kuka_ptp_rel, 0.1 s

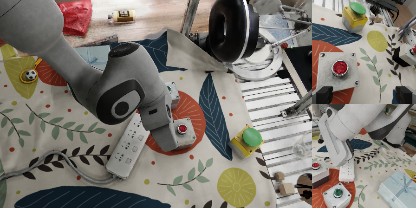R joints 41 41 -43 -121 -19 173 79, 640 -30 143, 38 -42 -82, -17 -91 39, 76. Camera 478 -265 822, 18 43 -89, 97 -23 8

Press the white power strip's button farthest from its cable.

PTP_REL {A1 4.34, A2 0.12, A3 -2.22, A4 -3.59, A5 0.03, A6 1.63, A7 2.21}
GRIP(77.9)
